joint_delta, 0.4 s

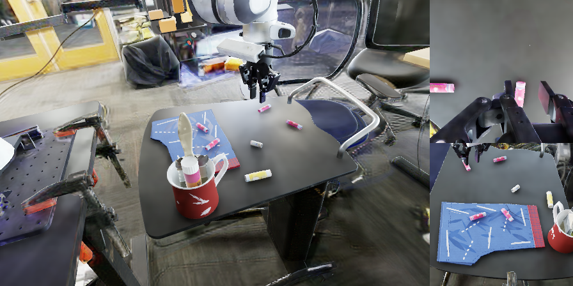R joints -1 55 17 -92 -24 143 6, 652 165 64, 0 -2 -100, -38 92 -2, 34. Camera 355 -441 414, 18 77 -61, 95 -30 -9

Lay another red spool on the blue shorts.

R519597503635509466495499
